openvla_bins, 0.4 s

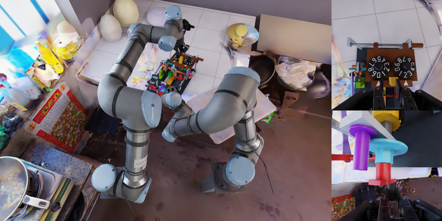R -53 -60 1201, -32 -1 95, 79 55 27, 17. L 84 -358 1098, 16 27 95, 87 42 -27, 27. Camera 1068, -2 -47 -89

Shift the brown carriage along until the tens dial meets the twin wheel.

128 128 128 128 128 128 0 130 130 126 127 126 127 77
